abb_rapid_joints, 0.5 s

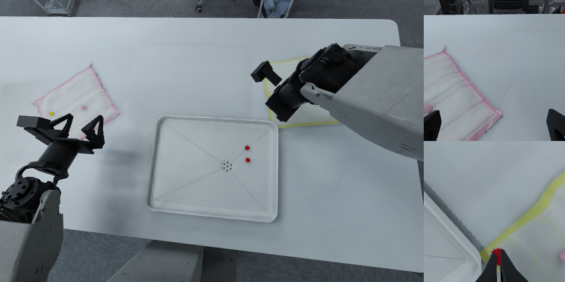R joints -65 -63 95 102 -57 -54 14, 524 -274 76, 12 15 -98, 79 -62 1, 3. L joints -32 5 2 -126 4 26 0, 441 248 125, 93 0 -37, -1 -100 -2, 89. Camera 323 -145 541, 19 8 -98, 8 -99 -7
T_ROB_R: MoveAbsJ [-65.1,-63.5,94.5,102.1,-56.5,-54.5,14.2], vmax, fine, tool0;
T_ROB_R: g_MoveTo 3.4;
T_ROB_L: MoveAbsJ [-31.6,4.6,2.3,-125.9,3.8,26.1,-0.2], vmax, fine, tool0;
T_ROB_L: g_MoveTo 89.2;

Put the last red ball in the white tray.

T_ROB_R: MoveAbsJ [-59.2,-65.0,92.2,112.7,-66.5,-53.6,-1.7], vmax, fine, tool0;
T_ROB_R: g_MoveTo 0.0;
T_ROB_L: MoveAbsJ [-31.6,4.5,2.2,-126.1,3.8,26.4,-0.3], vmax, fine, tool0;
